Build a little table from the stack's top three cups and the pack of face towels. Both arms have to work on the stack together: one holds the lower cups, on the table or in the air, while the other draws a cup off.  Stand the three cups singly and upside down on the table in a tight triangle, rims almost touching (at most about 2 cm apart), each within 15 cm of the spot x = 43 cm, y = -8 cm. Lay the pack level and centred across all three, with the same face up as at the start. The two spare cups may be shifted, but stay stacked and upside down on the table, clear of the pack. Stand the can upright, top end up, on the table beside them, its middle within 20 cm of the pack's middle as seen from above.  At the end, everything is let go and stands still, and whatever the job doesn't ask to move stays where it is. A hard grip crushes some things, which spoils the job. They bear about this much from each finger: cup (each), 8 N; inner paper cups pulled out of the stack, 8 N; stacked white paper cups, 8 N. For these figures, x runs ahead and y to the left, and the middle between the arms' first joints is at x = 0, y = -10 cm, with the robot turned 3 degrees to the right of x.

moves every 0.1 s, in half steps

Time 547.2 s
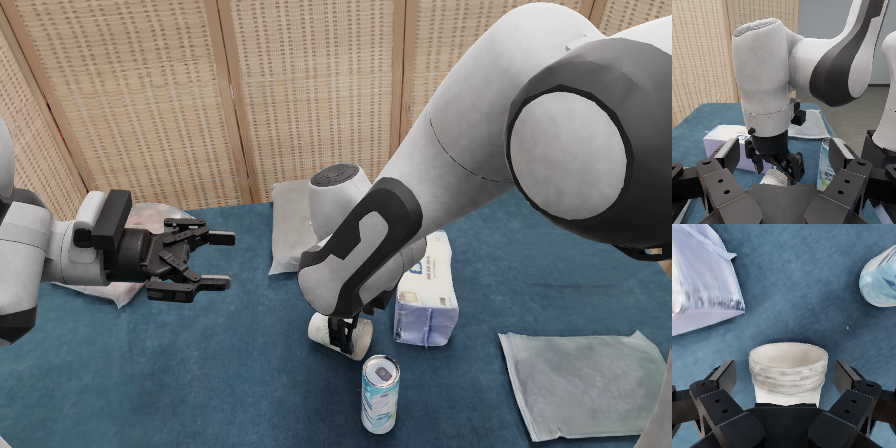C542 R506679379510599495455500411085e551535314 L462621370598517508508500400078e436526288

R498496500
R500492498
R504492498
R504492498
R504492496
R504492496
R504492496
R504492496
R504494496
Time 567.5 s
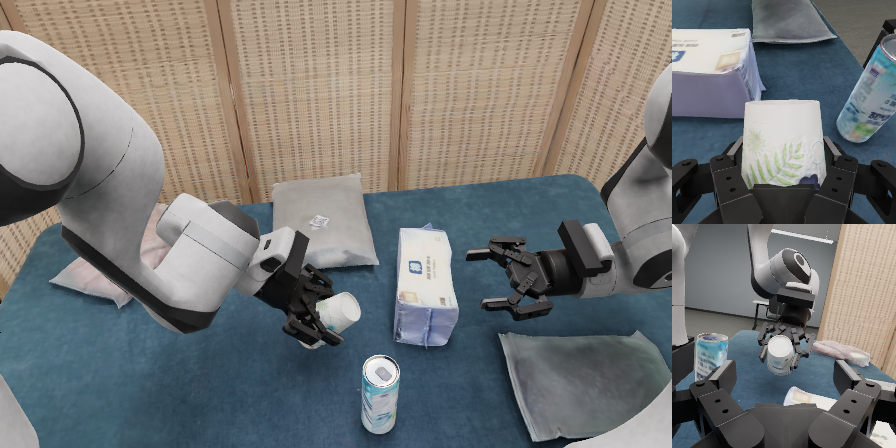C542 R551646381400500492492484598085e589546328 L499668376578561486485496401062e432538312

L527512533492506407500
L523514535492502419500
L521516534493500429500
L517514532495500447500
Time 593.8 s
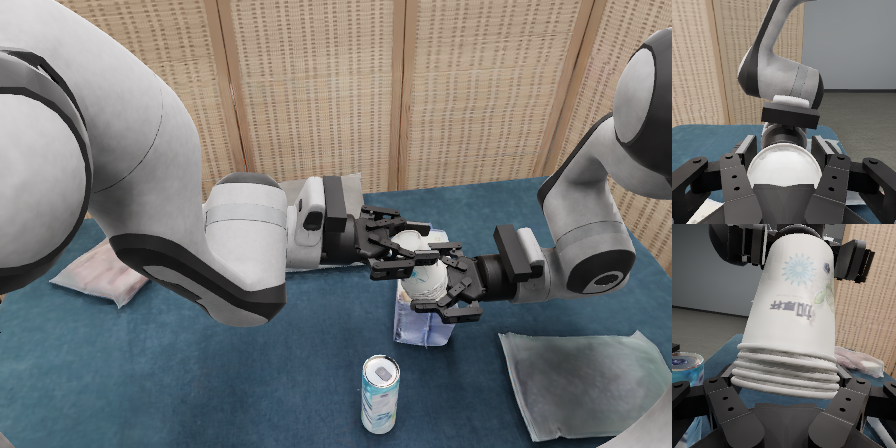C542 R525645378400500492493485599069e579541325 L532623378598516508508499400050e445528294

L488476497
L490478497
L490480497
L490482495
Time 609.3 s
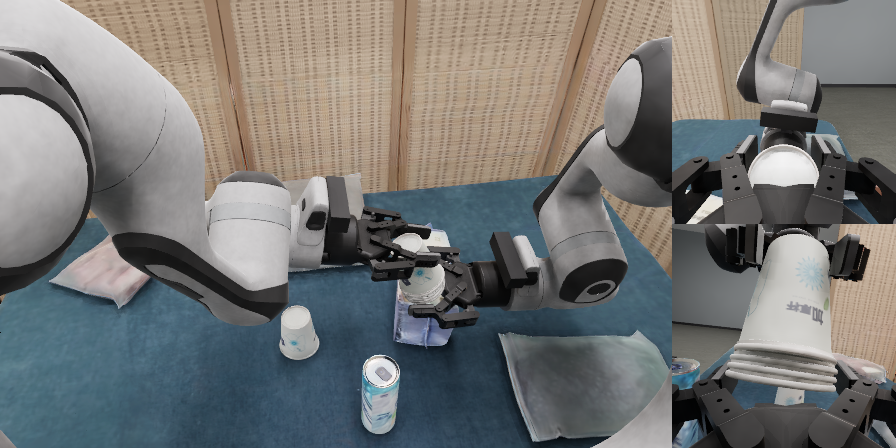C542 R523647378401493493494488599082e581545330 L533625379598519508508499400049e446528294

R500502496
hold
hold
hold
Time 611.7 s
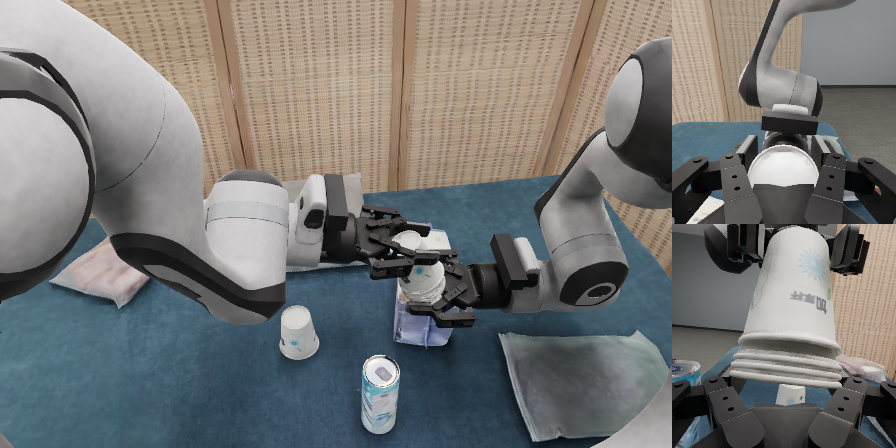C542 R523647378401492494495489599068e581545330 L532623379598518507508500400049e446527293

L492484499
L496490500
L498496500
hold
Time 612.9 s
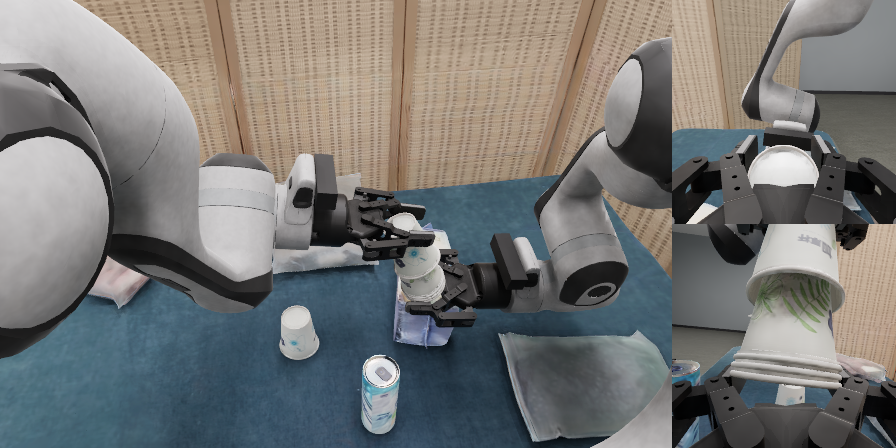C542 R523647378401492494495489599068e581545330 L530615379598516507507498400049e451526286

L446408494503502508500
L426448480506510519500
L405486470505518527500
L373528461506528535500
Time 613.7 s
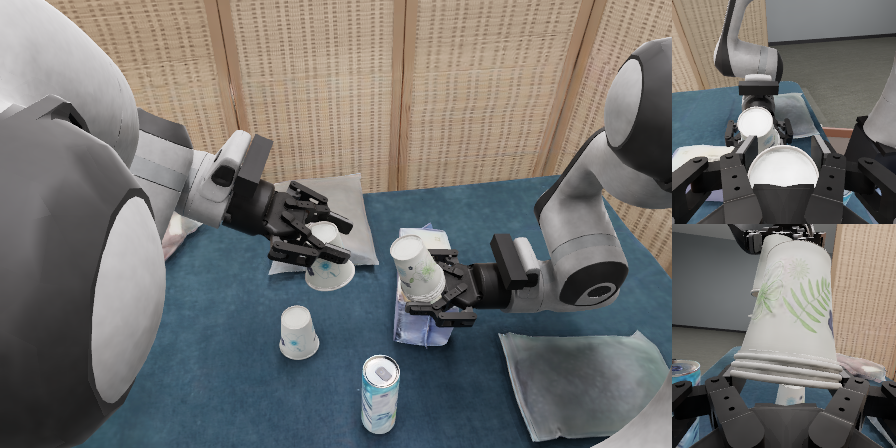C542 R523647378401492494495489599068e581545330 L500616369589544490488501401049e457525275

L484660458506532517500
L504674462505528513500
L514678465505528509500
L512660479504524504500
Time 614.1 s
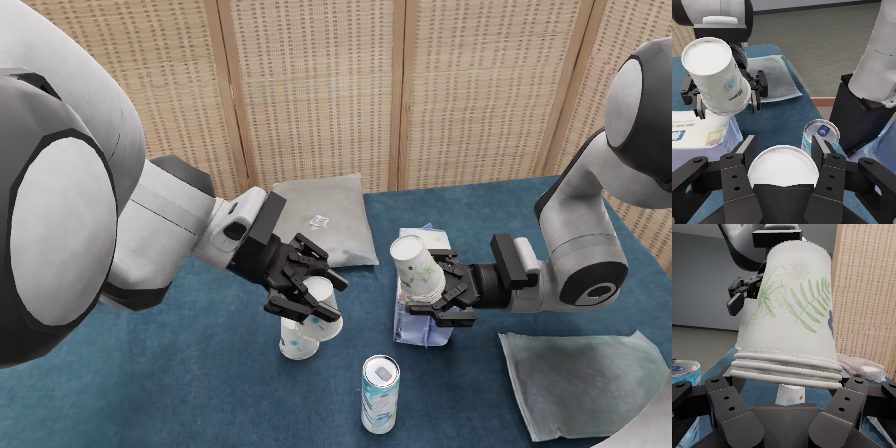C542 R523647378401492494495489599068e581545330 L498639362582554482478500402049e450525284

L511644491504520500500
L507632507502516496500
L505628515503512494500
L504624521503510492500e409572635
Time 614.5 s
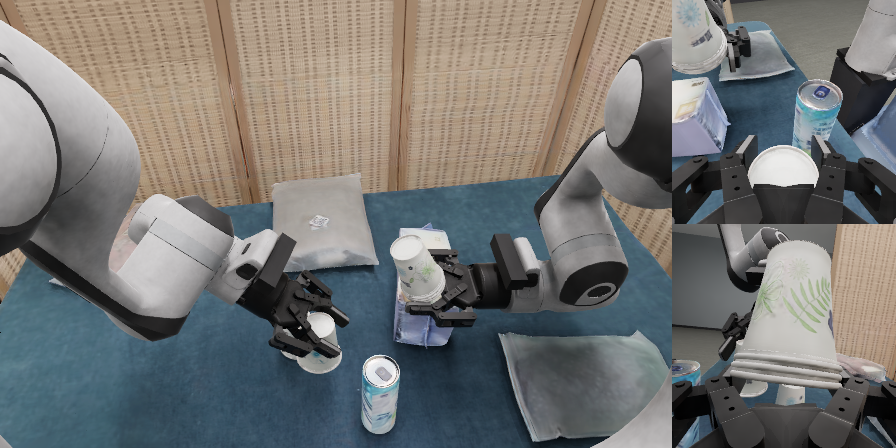C542 R523647378401492494495489599068e581545330 L498656360580557479474499403049e438529297

L501620526503510490500e418580632
L501604526503510492500
L503592526503510494500
L503574524502508496500
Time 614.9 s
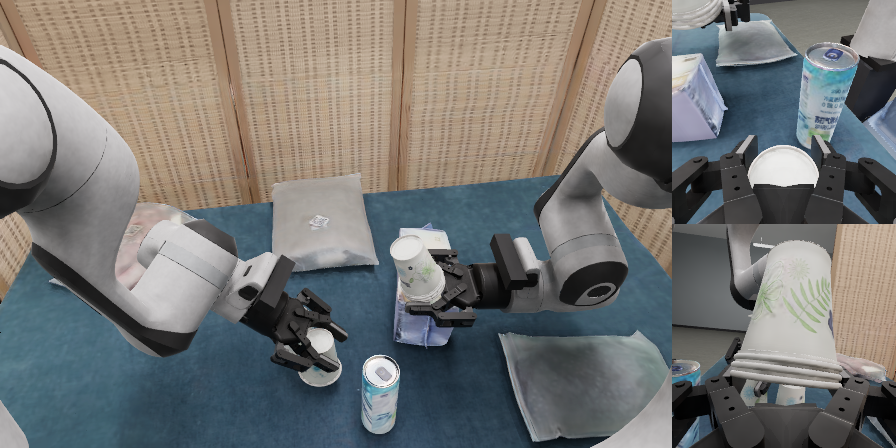C542 R523647378401492494495489599068e581545330 L497667362581554478474500403049e431536309

L502564520504508496500
L502550516504508498500
L503542512504508498500
L503536510504510498500
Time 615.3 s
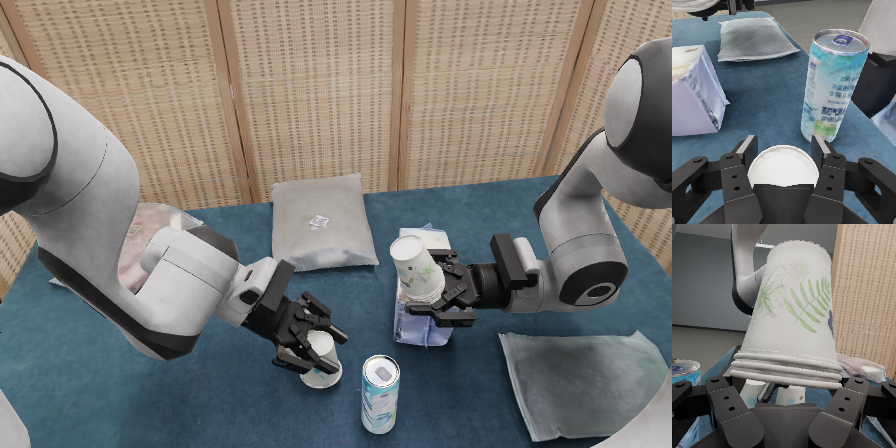C542 R523647378401492494495489599068e581545330 L497670363581554478474500403049e428539312

L503534510504510498500
L503534508504510498500
L503534508504508498500
L505532507502506498500
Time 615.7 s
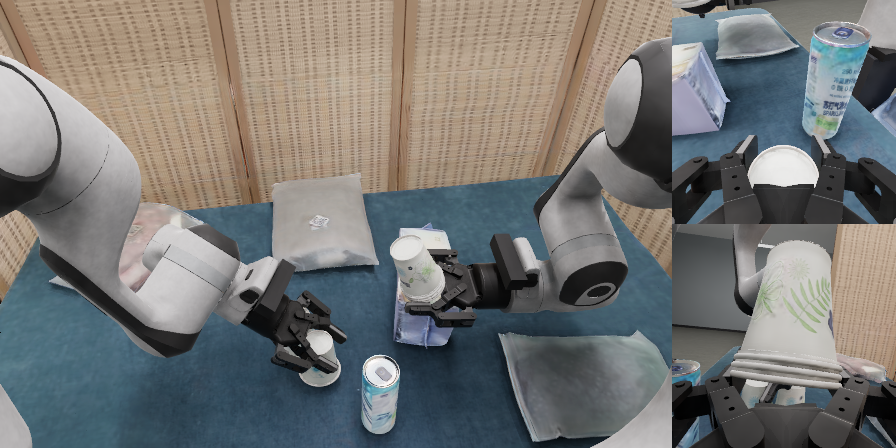C542 R523647378401492494495489599068e581545330 L497672364580555477472502404049e428540314

L506526503
L506518499
L504510496
hold
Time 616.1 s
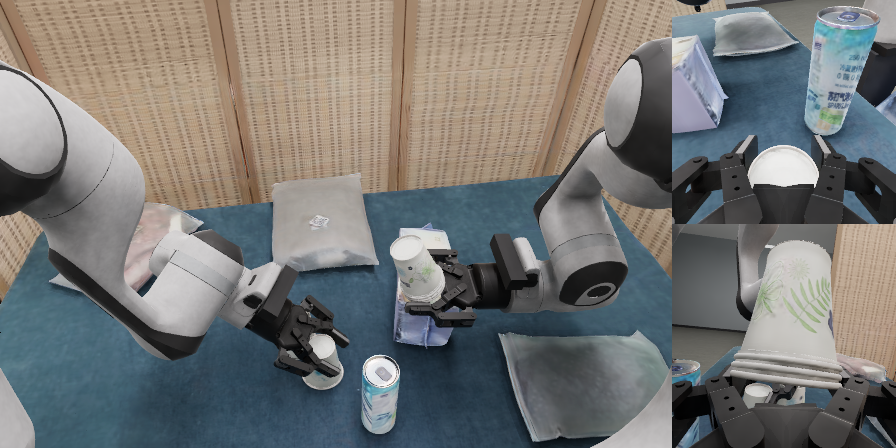C542 R523647378401492494495489599068e581545330 L498675365581553476471502404049e426543317

L500496498
L498494498
L498494496
L498494496
L498494496
L498494496
L498494496
L498494496
L498494496
L498494496502500502513
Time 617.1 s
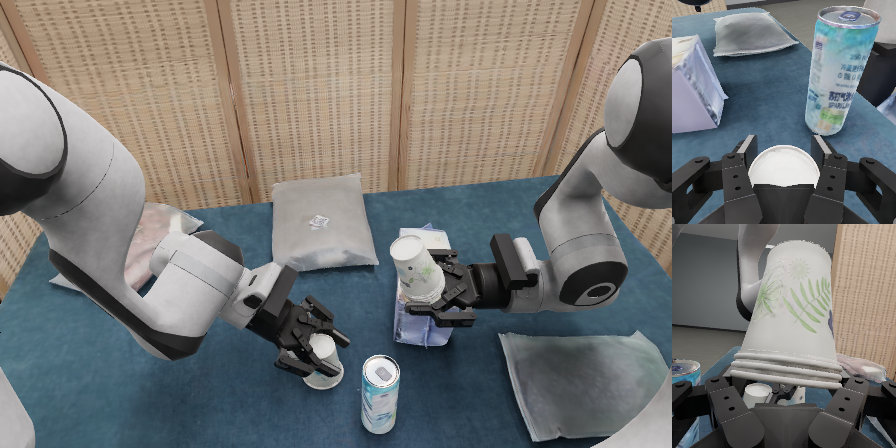C542 R523647378401492494495489599068e581545330 L498675365581553476471502404049e426543317

L498494496502500502513
L498494496500500502512
L498496496
hold
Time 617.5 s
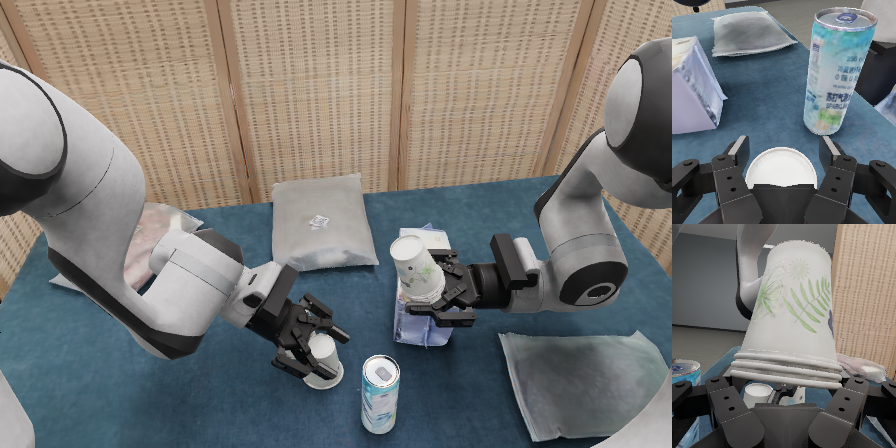C542 R523647378401492494495489599068e581545330 L497675364580554476470502405062e427542316

hold
hold
hold
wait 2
L498486504
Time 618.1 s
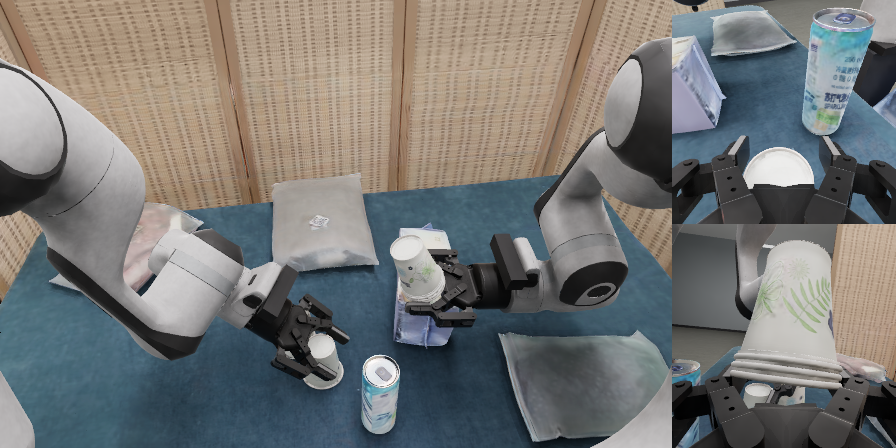C542 R523647378401492494495489599068e581545330 L497675364580555476470501405062e427541316

L491472505
L493438511499494492516
L492406517497488488516
L513370528495474475515
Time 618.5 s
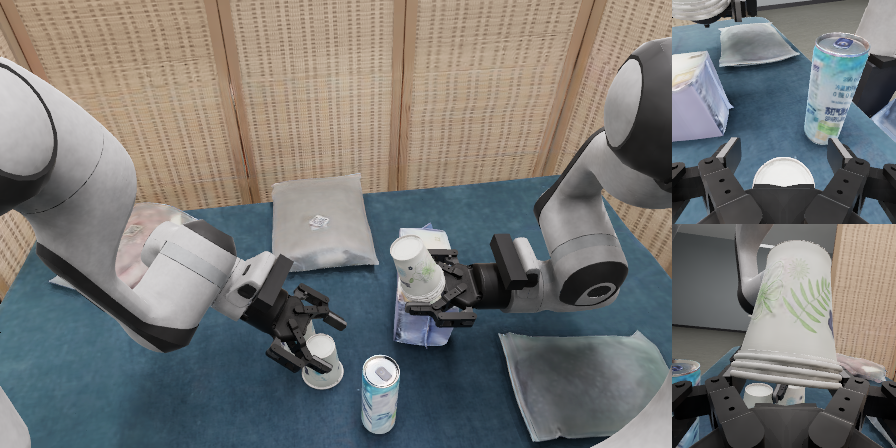C542 R523647378401492494495489599068e581545330 L497669365582552476472501404076e427539313

L533348534494460465500
L551340535492456461500
L559342534492456463500
L563358535493464469500
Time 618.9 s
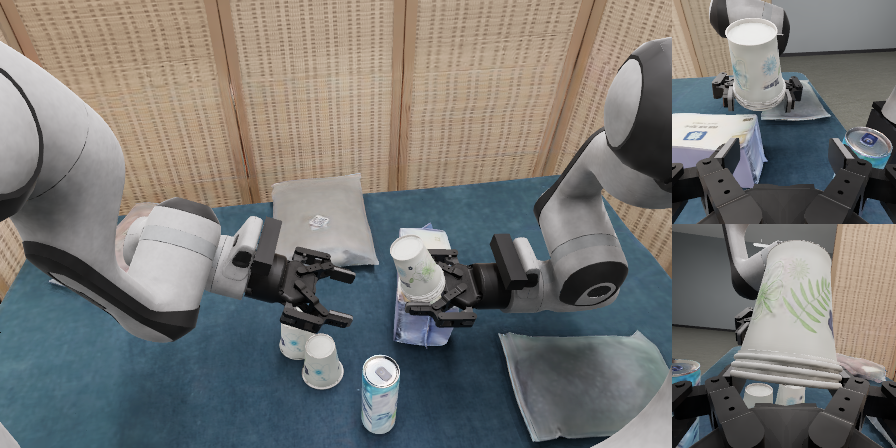C542 R523647378401492494495489599068e581545330 L505644372595531495495499400078e434531301

L566370539495470475500
L567400533496478483500
L569424529497484488500
L572452520499490492500
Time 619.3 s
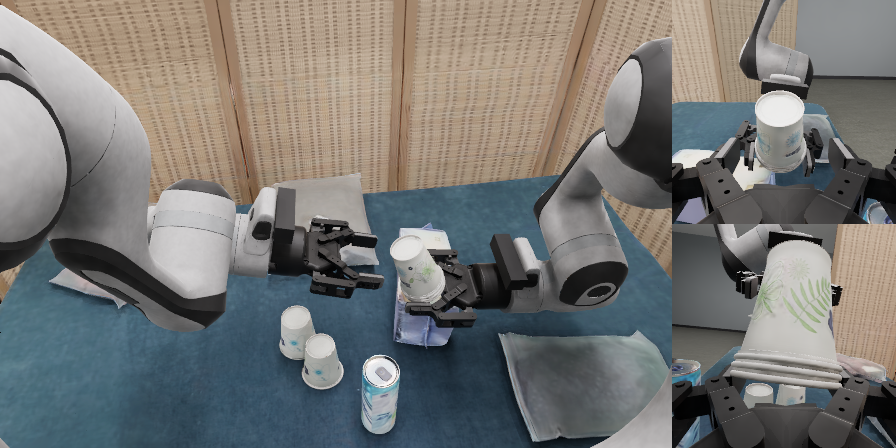C542 R523647378401492494495489599068e581545330 L515629377597523504505497400078e442528293

L579472516501494494500
L579484516500494496500
L580488521
L568488523
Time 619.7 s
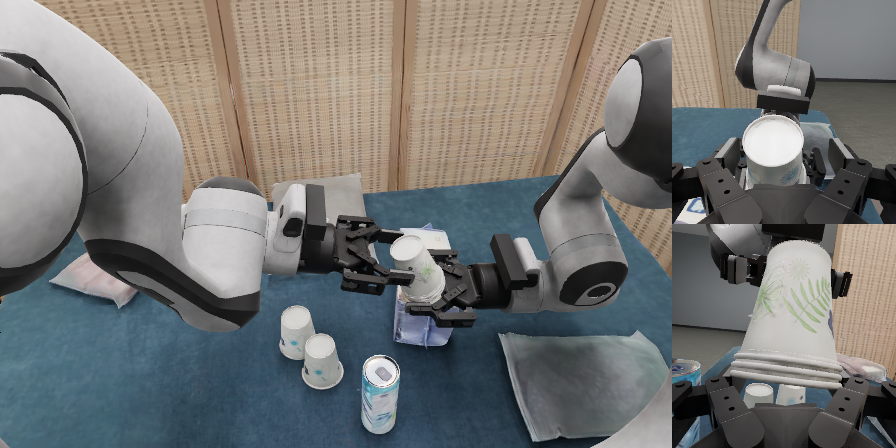C542 R523647378401492494495489599068e581545330 L526628376597523505506496400078e445527292

L556490524
L541490526501496494500
L535492528501496494500
L527492527501496492500
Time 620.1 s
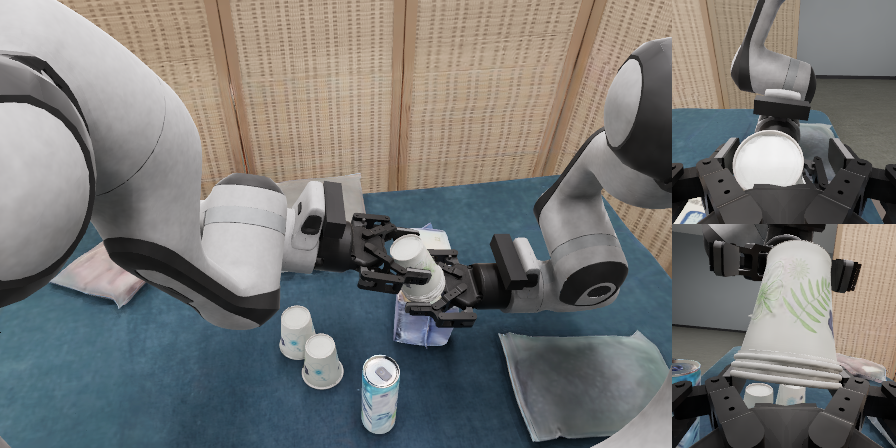C542 R523647378401492494495489599068e581545330 L530627376597524505506497400078e447527292

L523494527499496492500
L519494526499496492500
L517494526499496492500
L515494526499496492500
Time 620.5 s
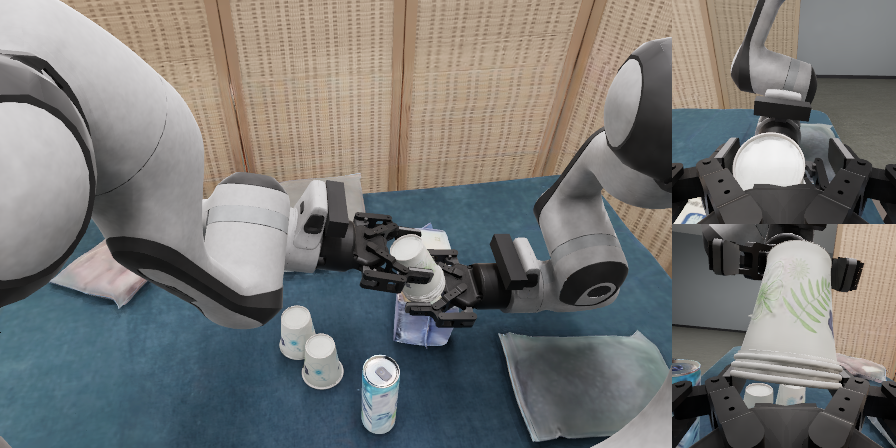C542 R523647378401492494495489599068e581545330 L531627376597524506506497400078e446527293

L516494524499496492500
L516496520499498492500
L511498513499498494500
L505502509
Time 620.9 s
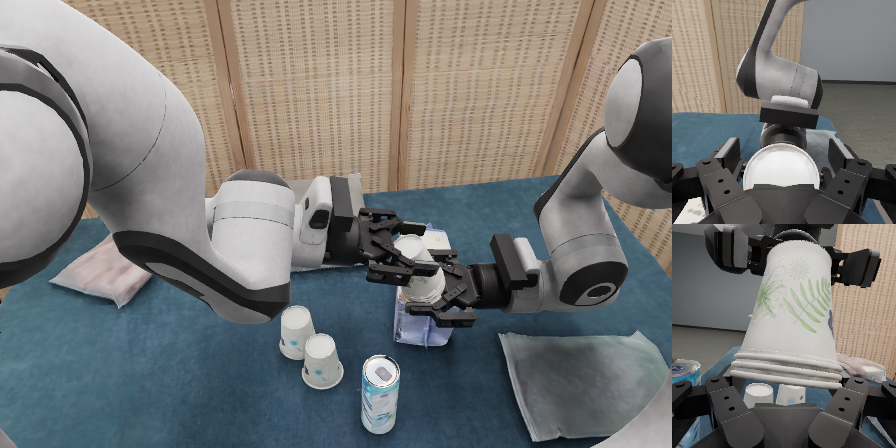C542 R523647378401492494495489599068e581545330 L533626379597522507508496400078e445528295

L500502504
hold
L496500500
L496498498
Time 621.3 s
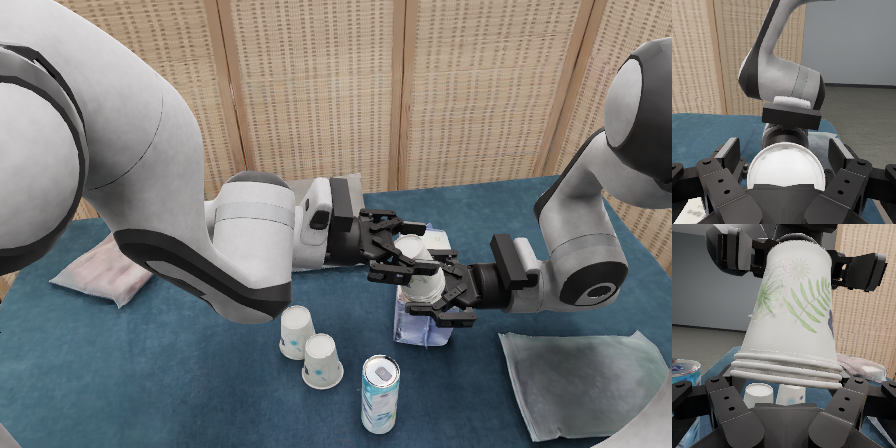C542 R523647378401492494495489599068e581545330 L534627379598521507508495400078e443529297

L496498498
L498498496
L498498496
L498498496
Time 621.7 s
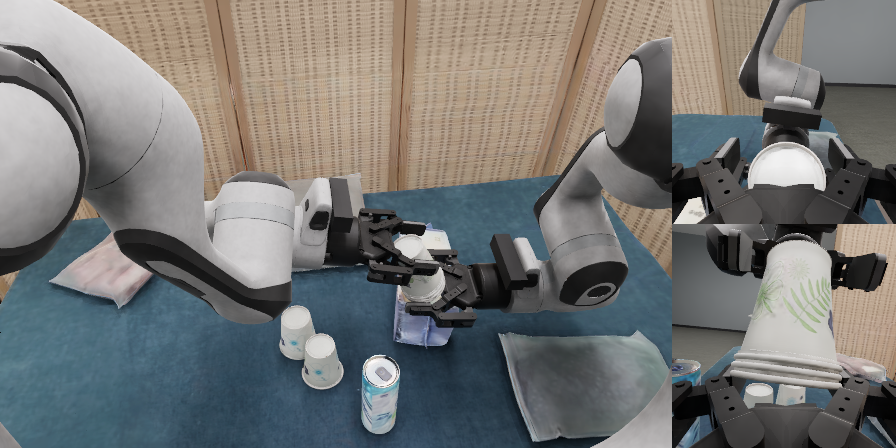C542 R523647378401492494495489599068e581545330 L533627380598521507508496400078e444529297

L496498496
L496498496
L496498496500500500469
L498498496500500500469
L498498496500500500470
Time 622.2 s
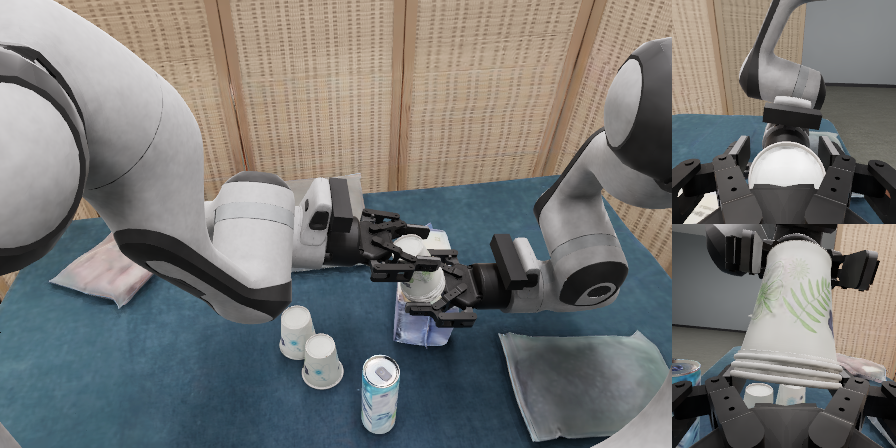C542 R523647378401492494495489599068e581545330 L534627379598520507508496400054e444529297

L498498496502502500486
L496500498
L496500498
hold
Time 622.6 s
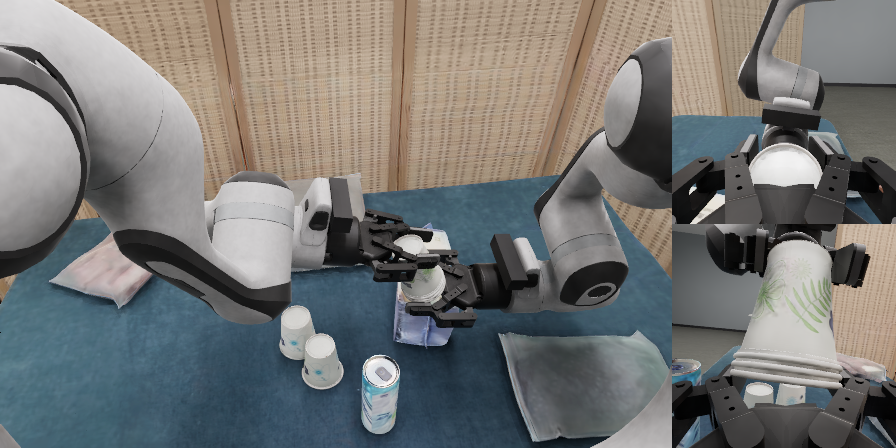C542 R523647378401492494495489599068e581545330 L533627379598520507508497400047e444529297

hold
hold
hold
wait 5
R502498500500500500514
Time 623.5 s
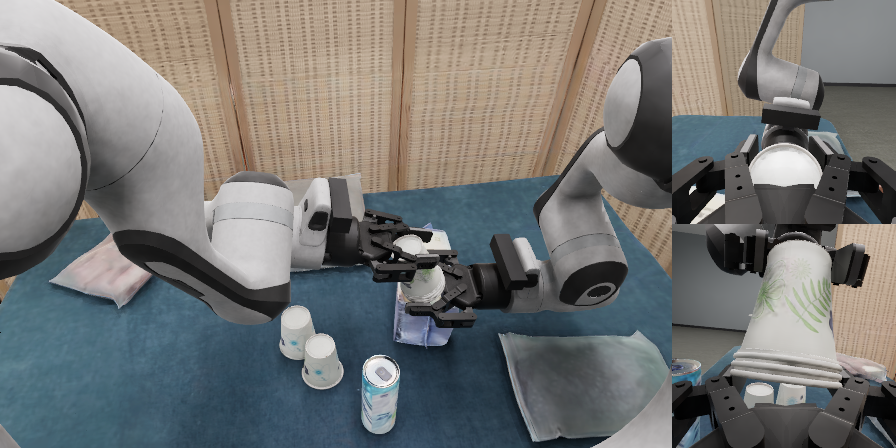C542 R523647378401492494494489599068e581545330 L533627379598520507508497400047e444529297

R502498500500500500514
R502498500500500500513
hold
hold
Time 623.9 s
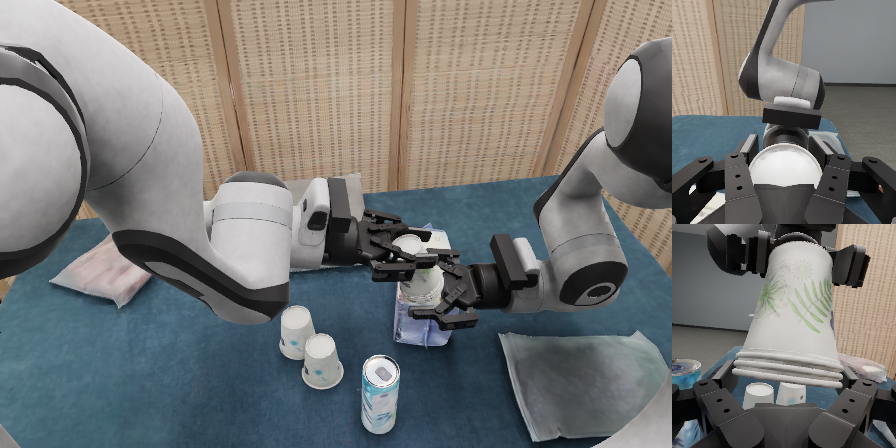C542 R523647378401492494494489599082e581545330 L533627379598520507508497400047e444529297

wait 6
R500502500498500498500
R500506502497500494500
R500508502495500489500
R500512504493498487500
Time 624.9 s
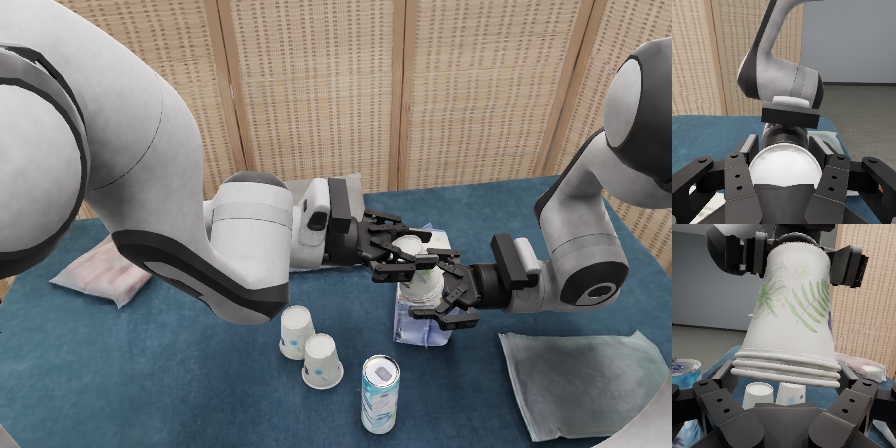C542 R523647378400492494495489599082e581545330 L533627379598521507507497400047e444529297

R498512502493498487500
R498508502495498489500
R496504504495498489500
R496504504495498489500
R496504504495498489500
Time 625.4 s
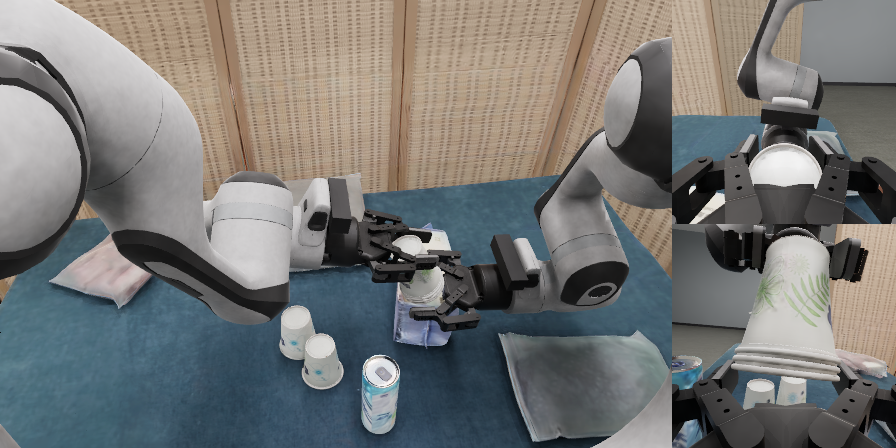C542 R524648378400494494494491599082e581545330 L533627379598521506507497400047e444529297

R496504504497498492500
R496500502497498492500
R496498500
hold
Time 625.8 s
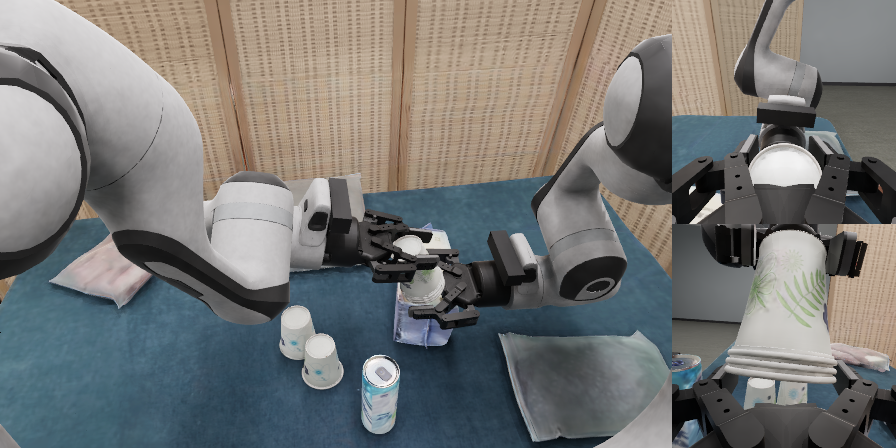C542 R523648379400497493493492599082e580544329 L533627379598521506507497400047e444529297

hold
R500502496
R502504496
R500504496
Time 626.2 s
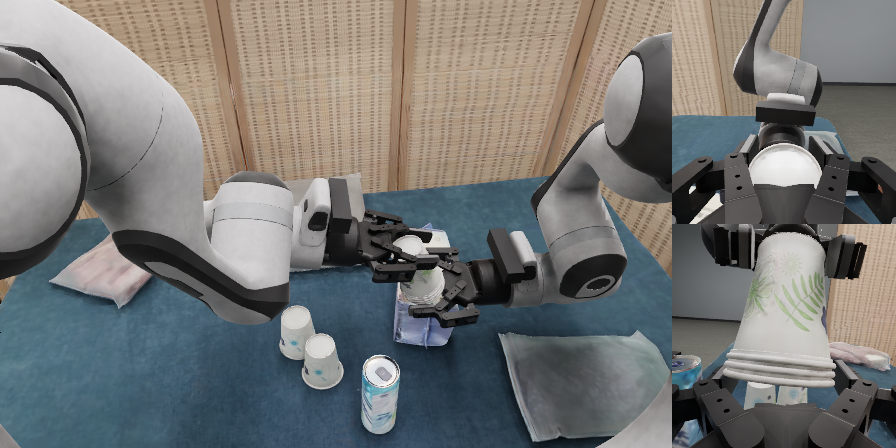C542 R523648379400499493493492599082e579543328 L533627379598521506507497400047e444529297

R500504496
hold
hold
hold
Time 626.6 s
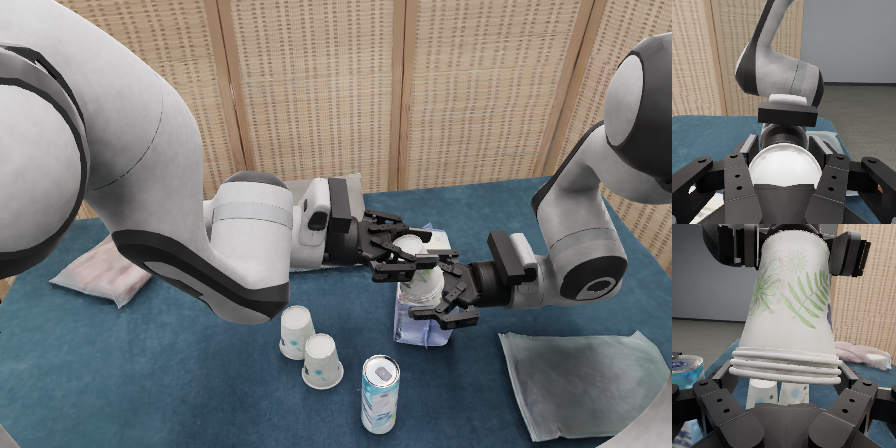C542 R523648378400498493493493600082e579543328 L533627379598521507507497400047e444529297

hold
hold
R500500502502502502486
R500500502502502502486
R500500502502502502487
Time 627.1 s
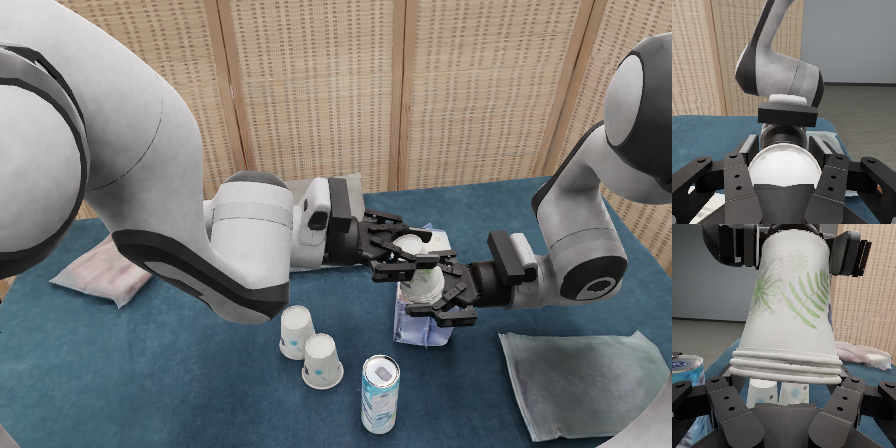C542 R523648378400498493493493600068e579543328 L533627379598521506507497400047e444529297

hold
hold
hold
hold
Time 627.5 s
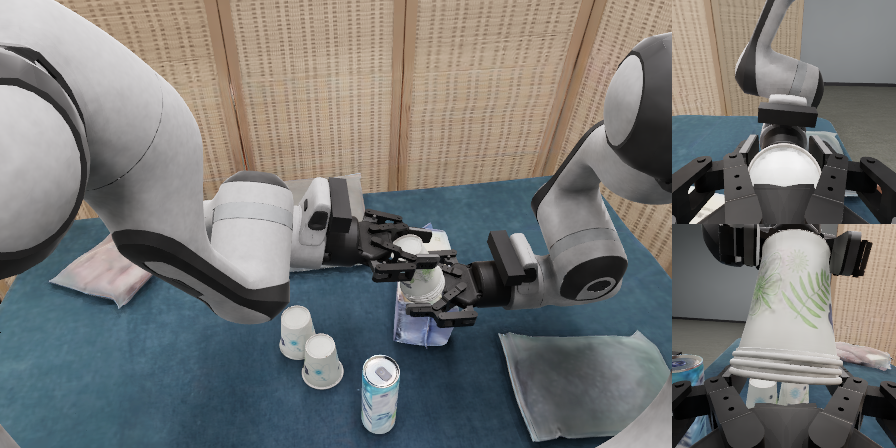C542 R523648378400498493493492599068e579543328 L533627379598521506507497400047e444529297

hold
hold
hold
hold
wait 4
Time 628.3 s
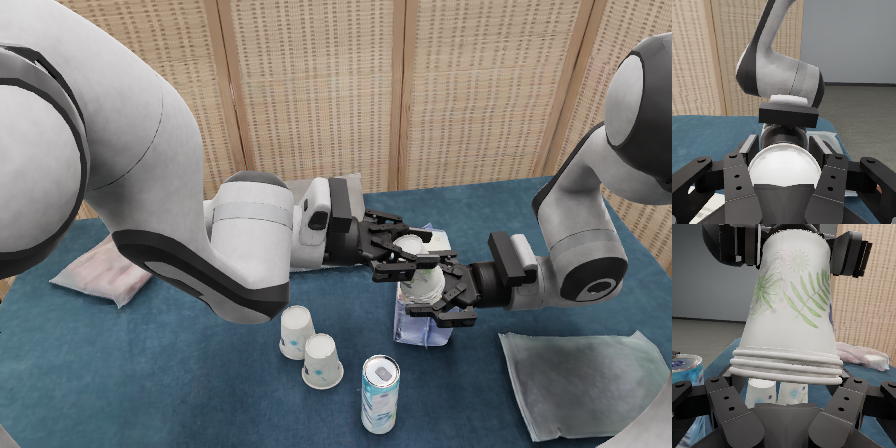C542 R523648378400498494494492600068e579543328 L533627379598521506507497400047e444529297

hold
L496494502
L494486501
L492480501
L488474501
L490476499
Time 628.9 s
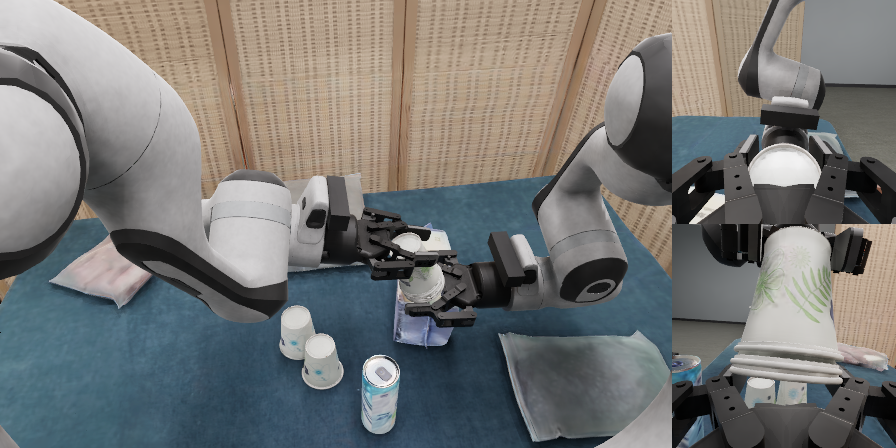C542 R523648378400498494494492600068e580543328 L532626380598520507507497400047e444528296

L492478497
L494484495
L497488494
L497490494
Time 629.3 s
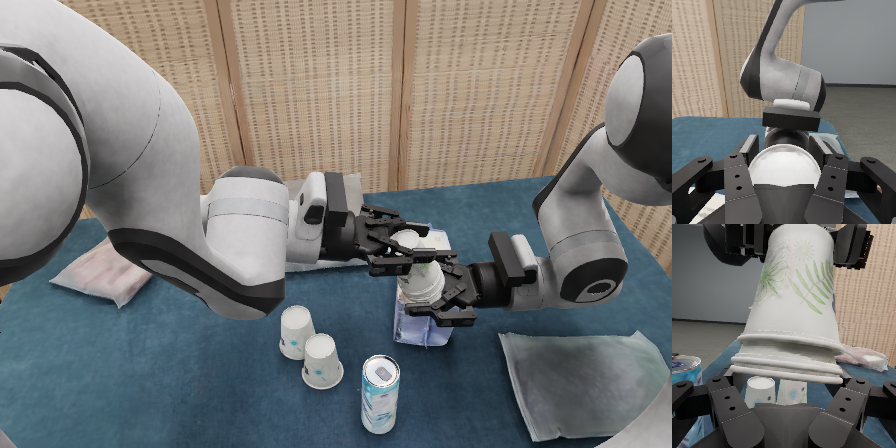C542 R523648378400497494494492600068e580543328 L532624380598520507508497400047e445528295

L497490494
L497490494
L499494494
L499500492
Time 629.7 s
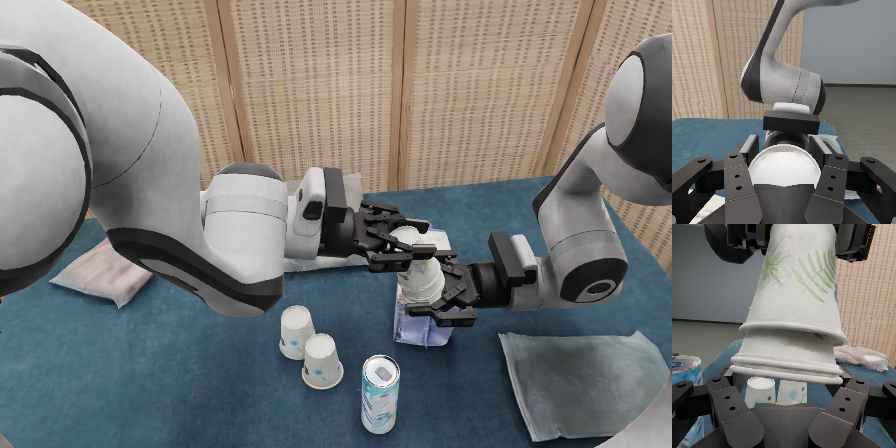C542 R523648378400497494494492600068e580543328 L532623380598520507507497400047e446528294

L499504492
L499506492
L501506494
hold
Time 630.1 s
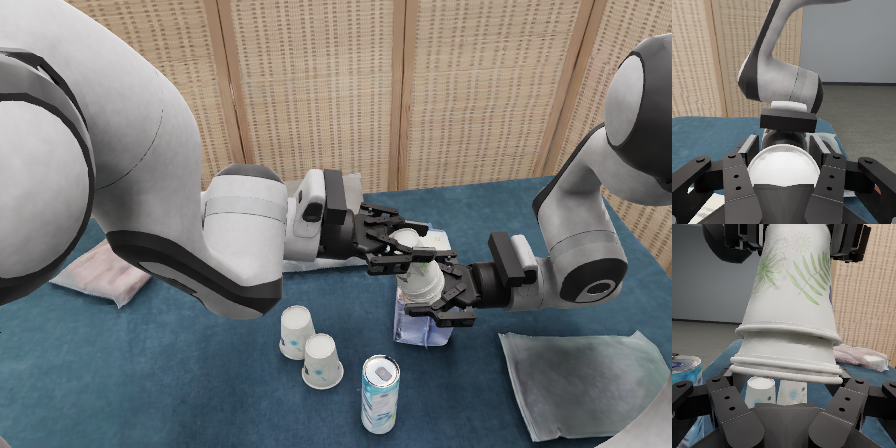C542 R523648378400497494494492600068e580543328 L531623379598521506507497400047e446527293

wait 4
L496486502
L490472503
L476442503
L461416504
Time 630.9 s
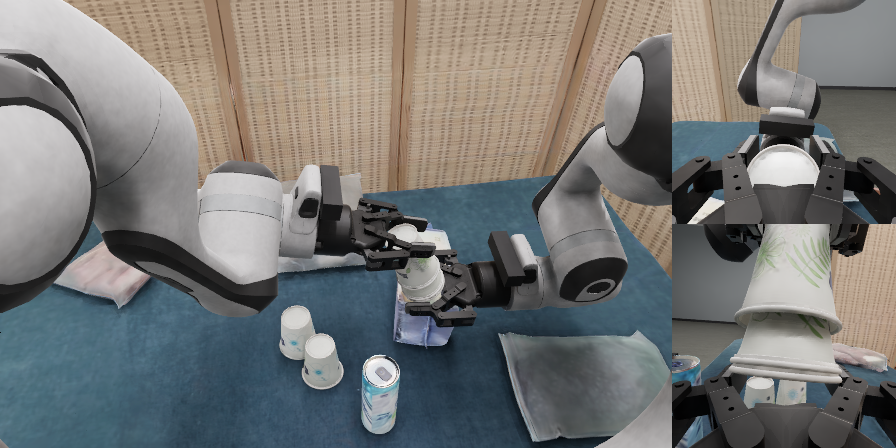C542 R523648379400497494494492600068e580543328 L530619379598518506506497400047e448527290

L451406503499496506500
L446408500499494510500
L431446503497484524500
L417482507496474534500
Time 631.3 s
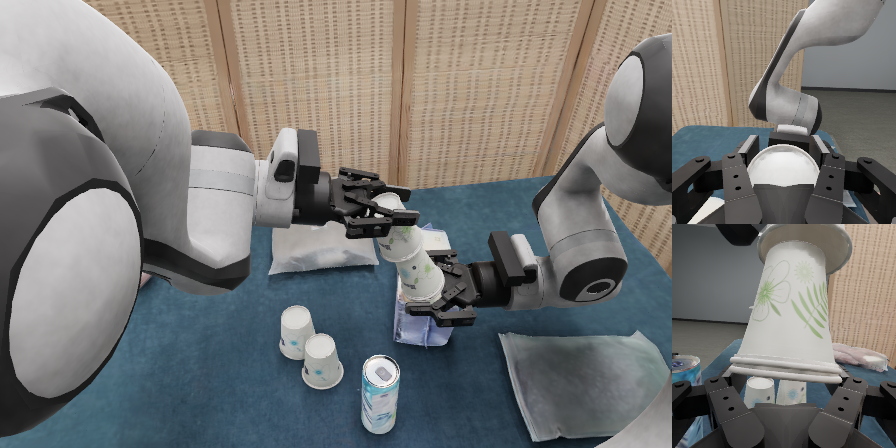C542 R523648379400497494494492600068e580543328 L524607381598520508509496400047e456525279

L398526515493462546500
L385556522492452553500
L409594527491454551500
L437618526493460546500
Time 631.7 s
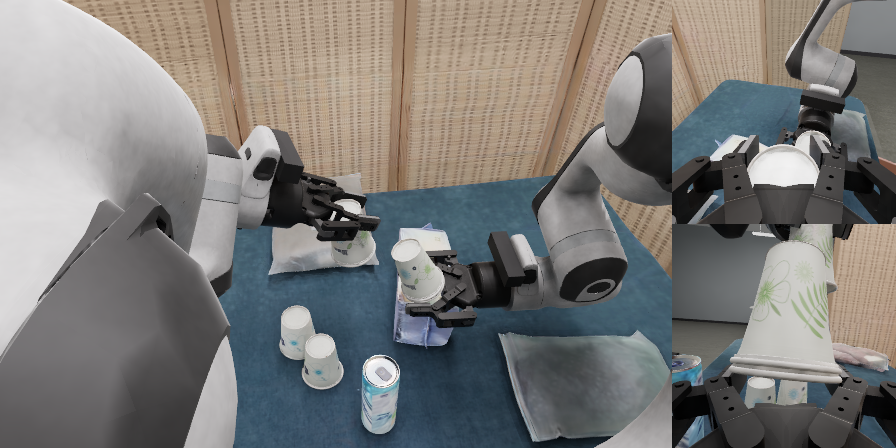C542 R523648378400497494494492599068e580543328 L508615385585544528533497406047e466526267

L475644528492468535500
L503656532493472527500e428490609
L517656534496478518500
L524654537497484510500
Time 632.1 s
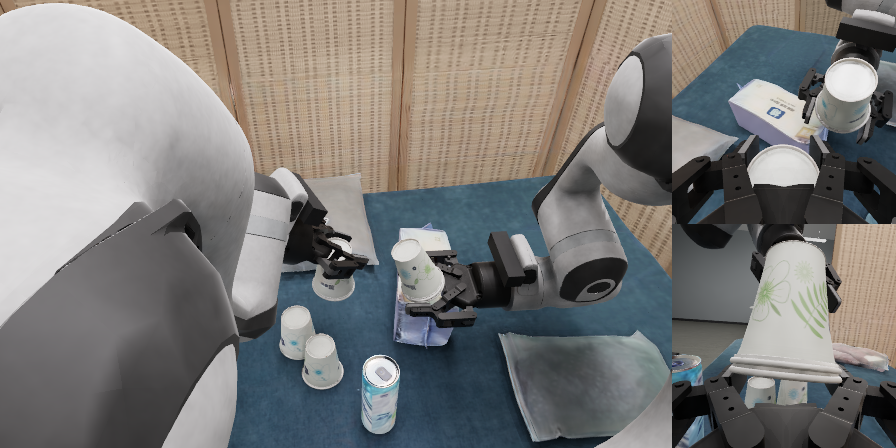C542 R523648378400497494494492599068e580543328 L505637386568562539547504412047e464526273

L524640535496490500500
L523628535495492493500
L519624528495494489500
L512624519495496491500
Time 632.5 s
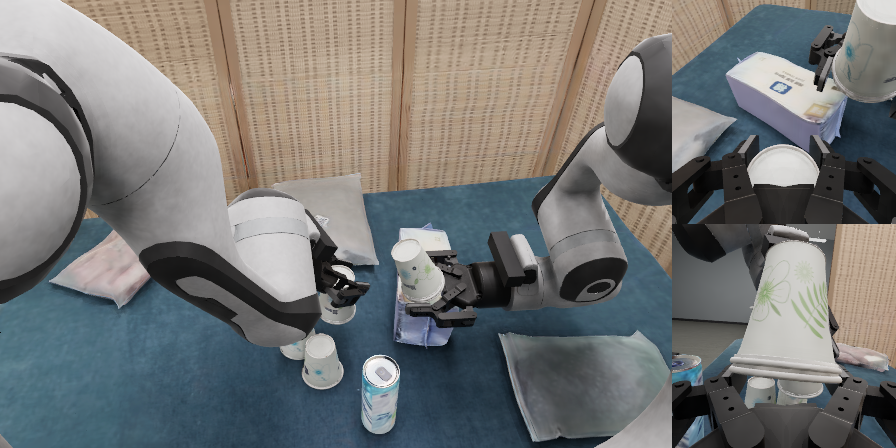C542 R523648378400497494494492599068e580543328 L505652388566562542550506414047e446528294

L507622511495498493500
L503618506494498497500
L505598507
L507580507
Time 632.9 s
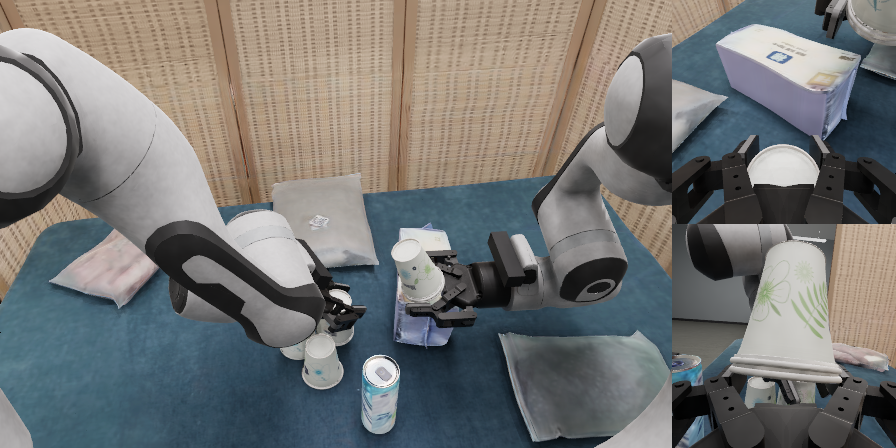C542 R523648378400497494494492599068e580543328 L504668388567561542551503414047e435536310

L509562507
L507552507
L507540507
L509532507
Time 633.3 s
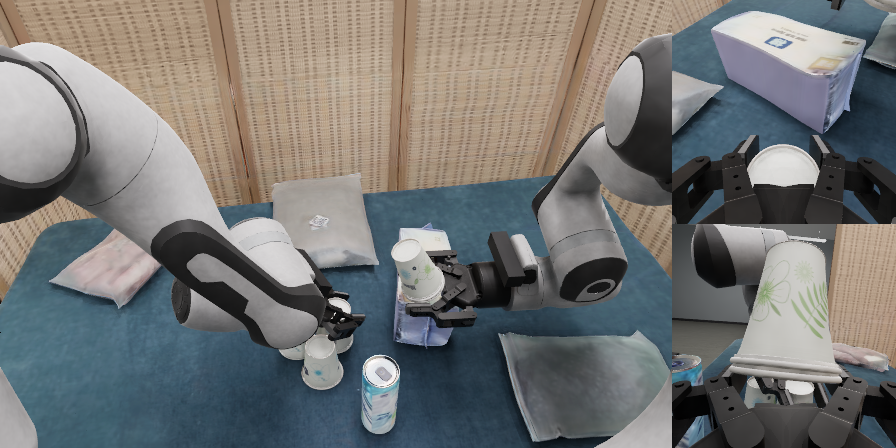C542 R523648378400497494494492599068e580543328 L503672388567561542551503414047e434539314

L509526509
L511524509
L511526509
L511526507
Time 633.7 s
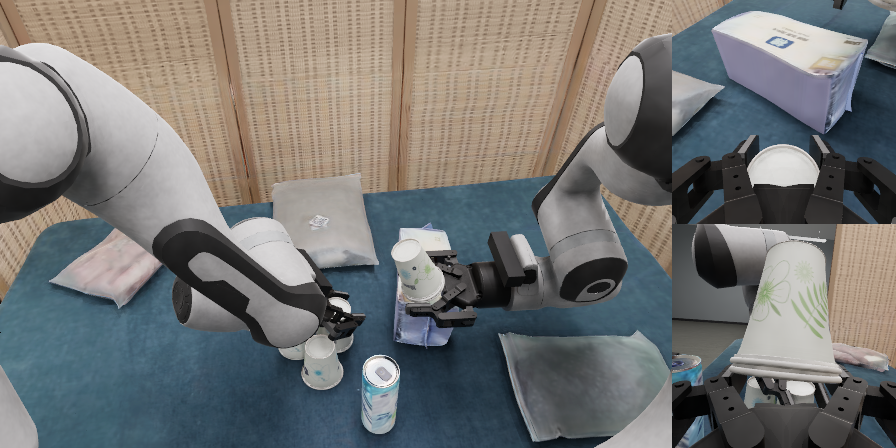C542 R523648378400497494494492599068e580543328 L504673388567561542551503414047e434539315

L510526505
L508520503
L504514502
L500506502
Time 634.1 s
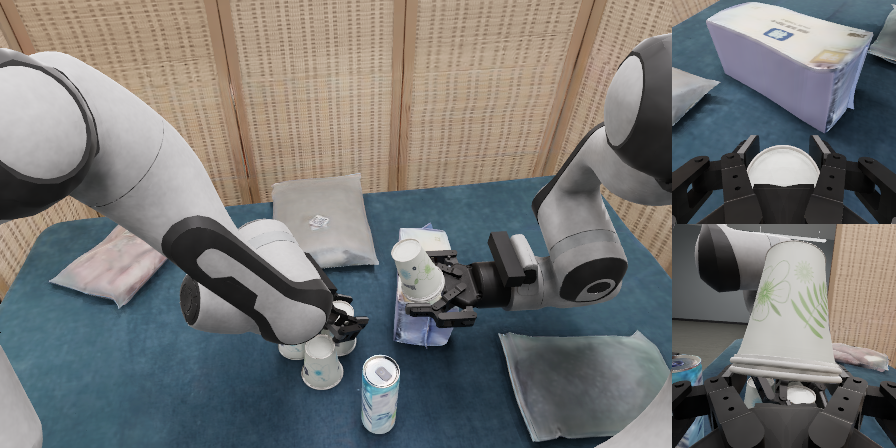C542 R523648378400497494494492599068e580543328 L505676389567562541551502414046e433542318

hold
L498496498
L498496496
L498496496
L498496496
L498496496
L498496496
L498496496
L498496496
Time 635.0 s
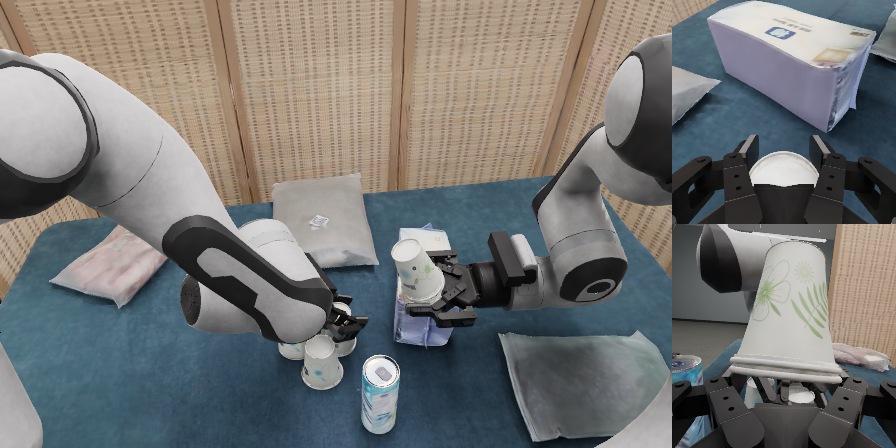C542 R523648378400497494494492600068e580543328 L505676389567562542552502414046e433543319

L498496496500500500513
L498496496500500500513
L498496496500500500512
L498496498
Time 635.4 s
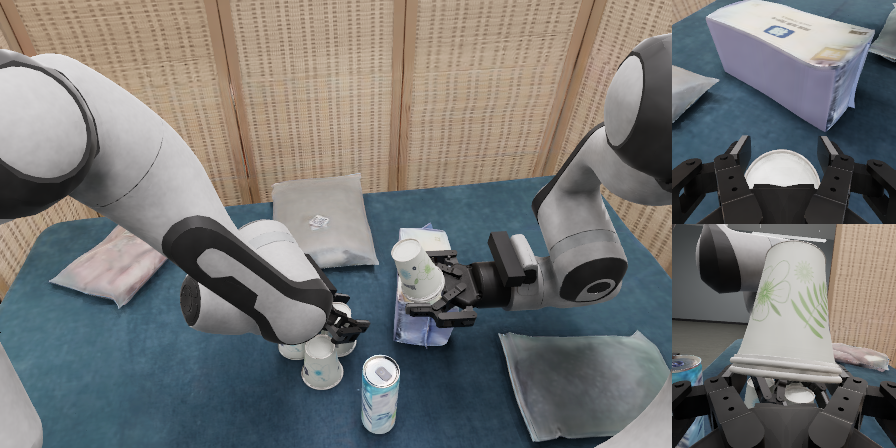C542 R523648378400497494494492600068e580543328 L505676389567562541551502414059e433542319

L498494500
L498494502
L498494502
L498494502
L498494502
L500494500
L496484496
